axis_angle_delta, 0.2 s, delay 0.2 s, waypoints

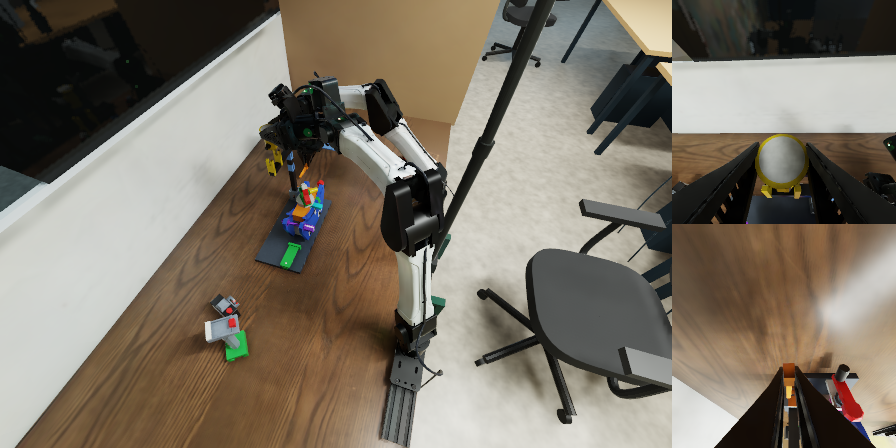R 478 -266 69, 4 22 -97, -100 4 -3, 11. L 476 -51 352, 96 1 -27, 0 -100 -3, 45. Camera 117 508 782, 19 -59 -79, -95 -31 0

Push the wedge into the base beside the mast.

right position: -0.1 2.3 -2.2; rotation: 0.56 0.62 0.55 3.6; gripper: 0.0
left position: 0.0 0.1 0.2; rotation: -0.69 -0.56 0.46 0.7; gripper: 3.3
